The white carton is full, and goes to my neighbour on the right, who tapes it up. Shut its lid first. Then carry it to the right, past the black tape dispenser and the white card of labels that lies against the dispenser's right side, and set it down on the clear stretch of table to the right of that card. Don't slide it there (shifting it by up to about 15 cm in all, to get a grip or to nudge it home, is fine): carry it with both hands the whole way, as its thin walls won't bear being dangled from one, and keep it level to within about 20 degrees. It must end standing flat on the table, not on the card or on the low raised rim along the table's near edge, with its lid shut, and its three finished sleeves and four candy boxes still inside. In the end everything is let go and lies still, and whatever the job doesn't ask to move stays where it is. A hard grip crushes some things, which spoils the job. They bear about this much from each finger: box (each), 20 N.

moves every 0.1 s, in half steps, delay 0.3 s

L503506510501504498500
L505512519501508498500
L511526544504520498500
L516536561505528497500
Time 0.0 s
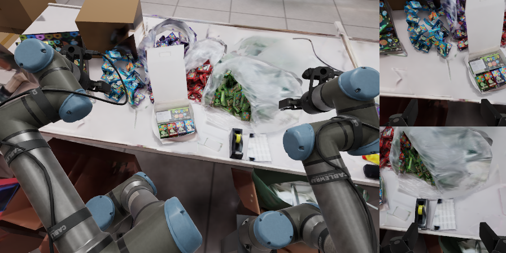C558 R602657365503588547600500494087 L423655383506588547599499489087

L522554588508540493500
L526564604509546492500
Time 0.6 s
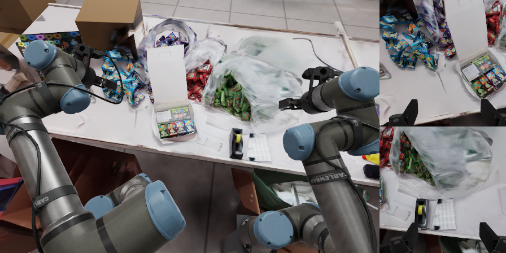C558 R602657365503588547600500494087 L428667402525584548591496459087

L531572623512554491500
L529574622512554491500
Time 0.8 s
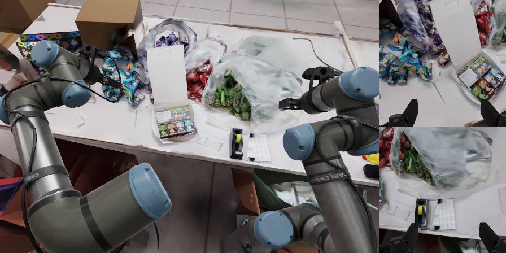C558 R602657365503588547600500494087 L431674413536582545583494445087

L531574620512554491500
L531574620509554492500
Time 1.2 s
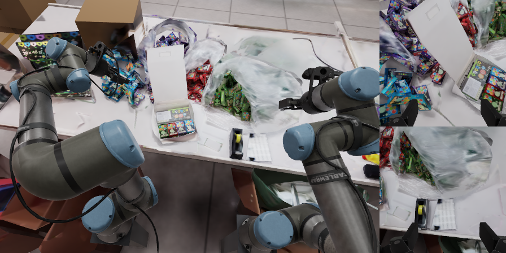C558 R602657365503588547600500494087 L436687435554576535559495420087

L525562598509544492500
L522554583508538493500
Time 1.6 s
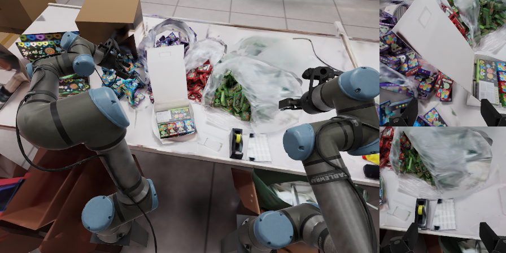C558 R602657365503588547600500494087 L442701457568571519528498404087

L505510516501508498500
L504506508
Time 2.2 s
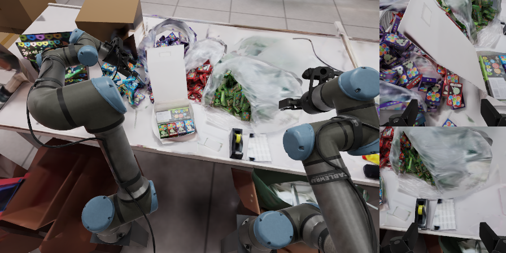C558 R602657365503588547600500494087 L443705464571570513518500402087

L522500504
L548500510
L566502516
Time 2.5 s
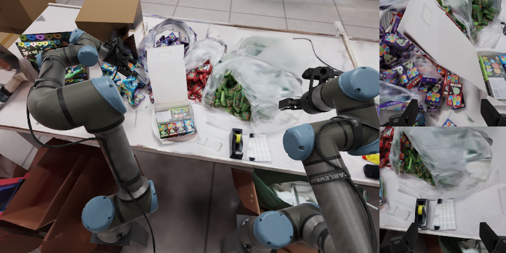C558 R602657365503588547600500494087 L444705464571570513518500402087

L586498514
L591496507
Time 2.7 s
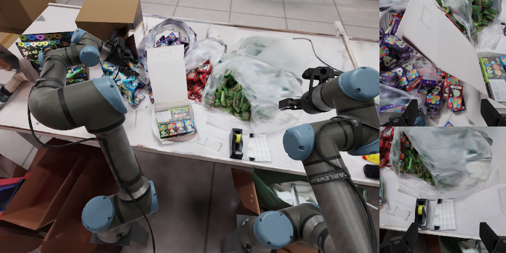C558 R602657365503588547600500494087 L447705464570570513518500402087

R492508507499498502500 L579480480505500497500
R485516513 L565464459511500496500
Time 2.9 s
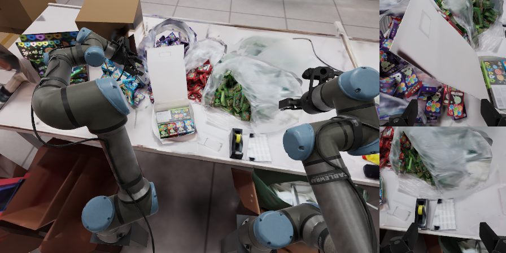C558 R602657365503588547600500494087 L456705466571570513518500402087

R462536529495494506500 L541450425516500495500
R448550541493490509500 L531448408518500494500
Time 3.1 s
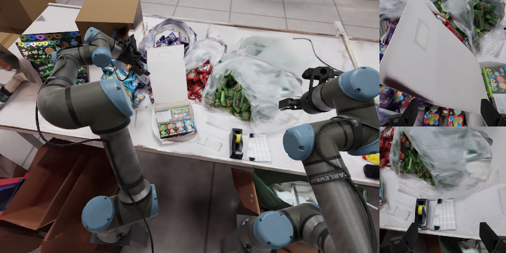C558 R602657365503588547600500494087 L462704466571569513518500402087

R429570556490486513500 L522456390519500495500
R421578562490486513500 L519464388520500498500
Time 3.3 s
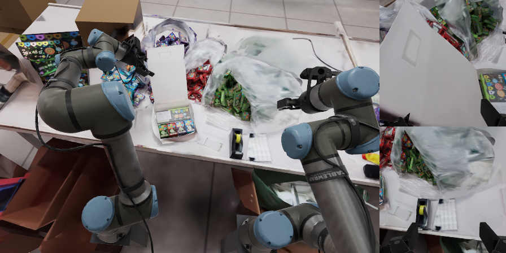C558 R599660367501589546600501495087 L467700460572567516518505402087

R413584566489486514500 L520482384518500499500
R413584566489486514500 L521492382518502499500
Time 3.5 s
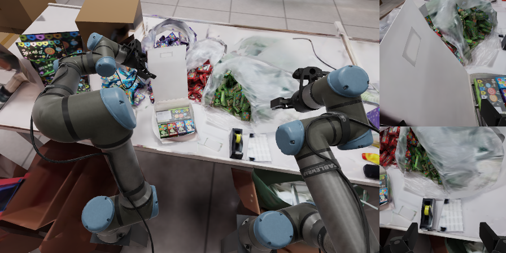C558 R594665372496590544600505499087 L469696450574565520518510402087

R414584565489484514500 L520512384520502498500
R416584566489484514500 L520522386520504498500
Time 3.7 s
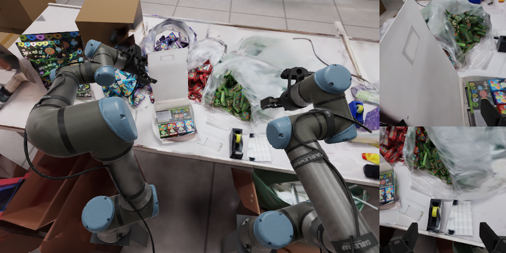C558 R586673378490591540599509504087 L471694440574563524518516403087

R416584566489484514460 L519540391520504498500
R416584566487484513460 L521548395520506498500
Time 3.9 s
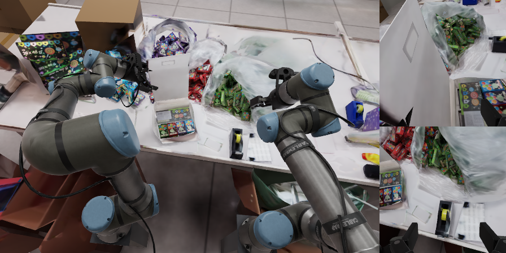C558 R578680384484592537599514508087 L473695429574562527517521404087

R413582566489484514460 L521564402520508500500
R414580568489484514460 L519574408519510502500
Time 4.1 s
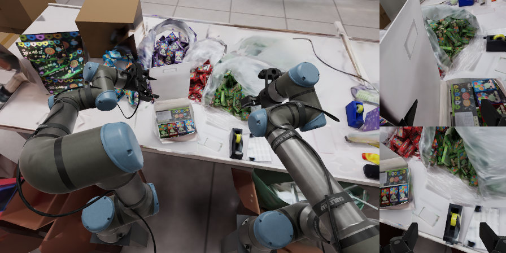C558 R570688390478592532597519512087 L475698419575559529516526405087

R414580568489486514464 L516588421517510508500
R414580568489484514475 L515594428517508511500
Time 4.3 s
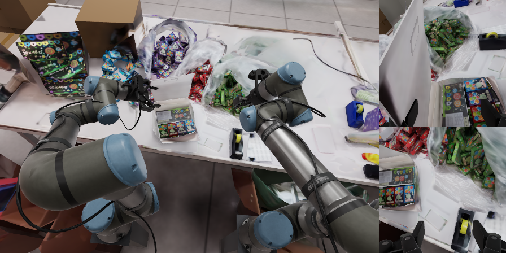C558 R563695396473592528596524516057 L477703409576557531514532406087

R413582566489484514484 L513604444516508515500
R413582566489484514500 L510608452516506518500
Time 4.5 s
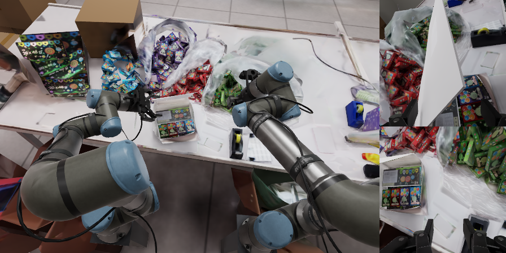C558 R555703402467592523594529520037 L479711402576556532511538408087

R415582563490486513500 L496602466514504518500
R418582563490486513500 L488592473512502517500
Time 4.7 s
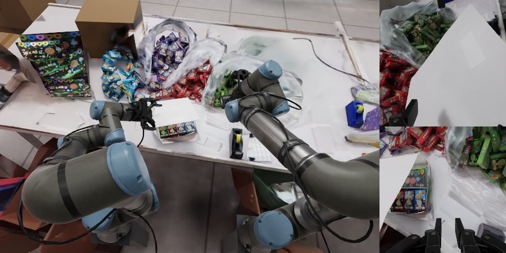C558 R547710408462591518591534523021 L480720396575558533507543410087

R426580549493488509500 L466570481509502515500
R434578542494490508500 L451554485507500511500
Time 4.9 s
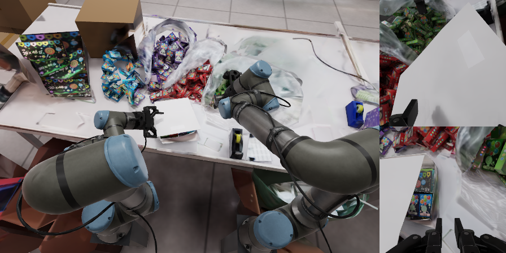C558 R540717413458590513589538526021 L481730392572560535503548412087

R449570523496496505500 L437530486505498506500
R459564516 L437518489
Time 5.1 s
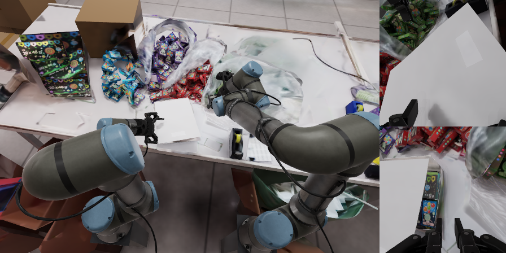C558 R531726419453588508586543529021 L477738390568563537499551414087

R474544505 L452506493
R482534501 L467504494
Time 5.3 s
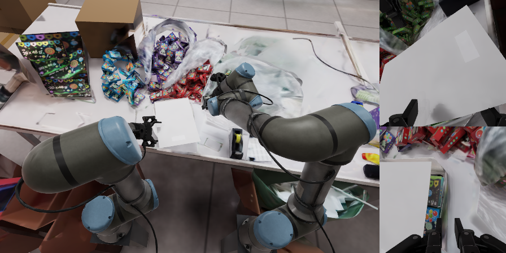C558 R527731421452588507585544530021 L473740389567564538499552415087

R493514499 L484500498
R497508500 L493500499
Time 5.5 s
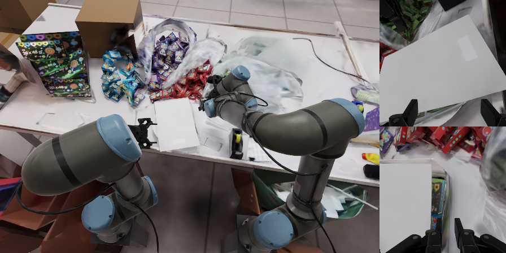C558 R524736422452587507585544529021 L468741388567564538499552415087

hold
hold
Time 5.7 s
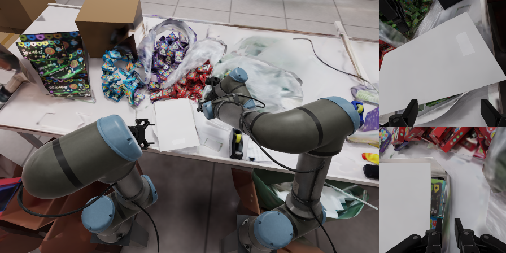C558 R524738422452587507585544529021 L466741388567564538499552415087

L495492503496494499500
L489484507490488497500
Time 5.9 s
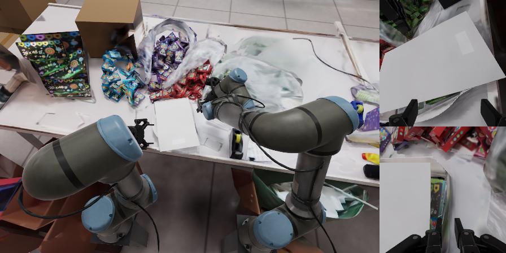C558 R524738422452587507585544529021 L466741388567564538499552415087

L476468517478470493460
L468458525469456488460
